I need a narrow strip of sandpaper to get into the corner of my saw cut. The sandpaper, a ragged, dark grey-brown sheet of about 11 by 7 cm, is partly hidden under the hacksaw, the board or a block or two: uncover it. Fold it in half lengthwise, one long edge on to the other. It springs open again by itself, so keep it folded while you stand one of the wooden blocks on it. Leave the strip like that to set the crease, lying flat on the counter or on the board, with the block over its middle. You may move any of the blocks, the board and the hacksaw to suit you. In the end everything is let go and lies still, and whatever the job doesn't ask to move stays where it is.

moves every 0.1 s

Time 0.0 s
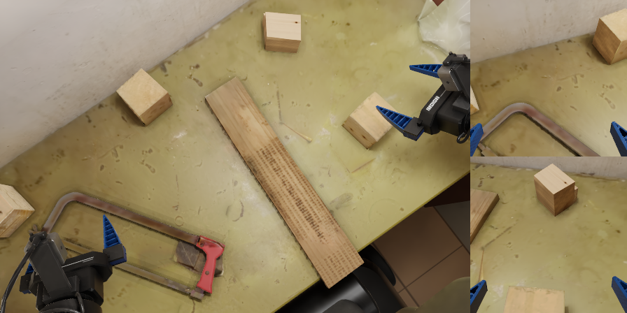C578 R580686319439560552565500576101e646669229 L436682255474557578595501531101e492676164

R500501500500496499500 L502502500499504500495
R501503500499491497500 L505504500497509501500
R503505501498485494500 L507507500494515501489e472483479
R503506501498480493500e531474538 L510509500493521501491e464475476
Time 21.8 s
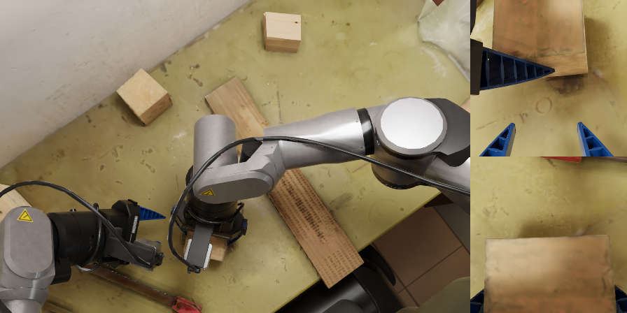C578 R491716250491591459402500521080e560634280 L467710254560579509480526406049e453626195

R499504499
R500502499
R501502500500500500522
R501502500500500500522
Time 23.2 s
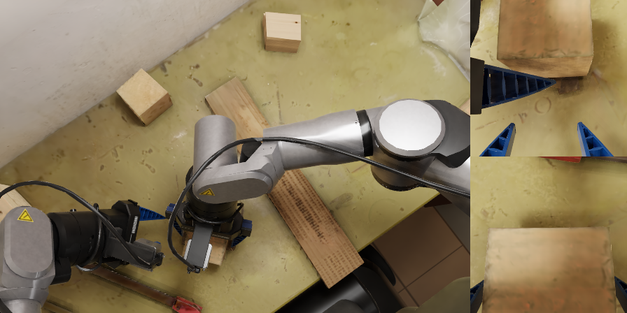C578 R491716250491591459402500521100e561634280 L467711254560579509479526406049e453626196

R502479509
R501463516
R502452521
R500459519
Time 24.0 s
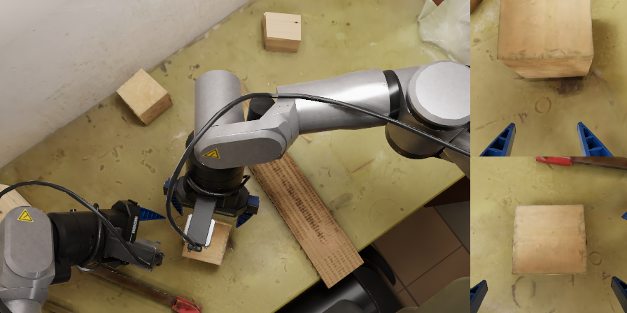C578 R493697259491591459402500521100e564623287 L467711254560579509479526406049e453626196

hold
hold
hold
hold
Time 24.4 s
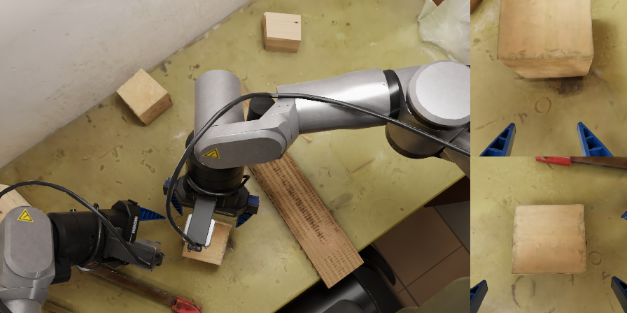C578 R493697259491591459402500521100e564622287 L467711254560579509479526406049e453626196

hold
hold
hold
hold
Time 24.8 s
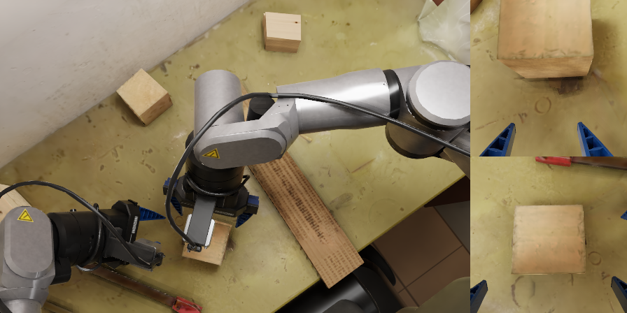C578 R493697259491591459402500521100e564622287 L467711254560579509479526406049e453626196

hold
hold
hold
hold
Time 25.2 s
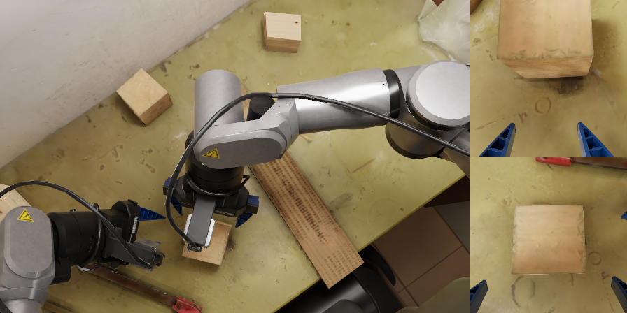C578 R493697259491591459402500521100e564622287 L467711254560579509479526406049e453626196

done
